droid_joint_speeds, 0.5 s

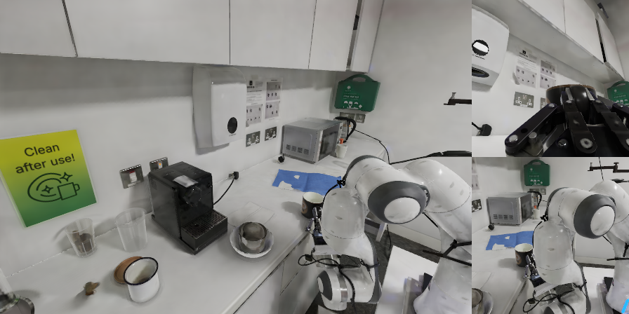R joints 37 50 -3 -137 -92 50 11, 440 -19 65, 51 -53 68, -72 -69 0, 18. Camera 187 778 602, 63 -69 -36, -74 -68 0

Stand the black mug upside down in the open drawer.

[-0.03, -0.58, -0.01, -0.38, 0.06, 0.12, 0.37, 1.00]
